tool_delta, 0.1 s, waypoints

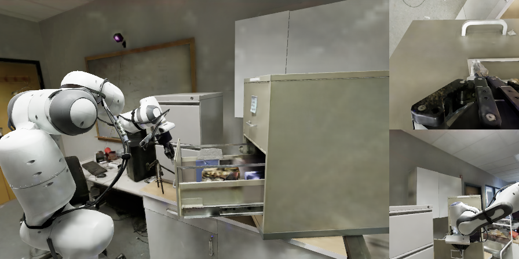R -120 376 914, 33 95 -1, -1 1 100, 1. Camera 739, -1 22 97, 100 4 0

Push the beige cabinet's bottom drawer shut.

R492506503498498499499
